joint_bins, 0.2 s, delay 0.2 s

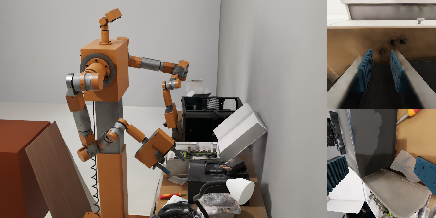R joints 94 -106 -47 -135 20 90 49, 381 -399 103, 77 -1 -64, -64 1 -77, 88. L joints 10 89 9 -98 114 -85 -100, 352 67 39, 22 1 -98, 1 100 1, 23. Camera 473 -1775 862, -10 93 -34, 99 10 0

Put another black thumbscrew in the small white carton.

128 128 128 128 128 128 128 255 128 128 128 130 128 129 130 66
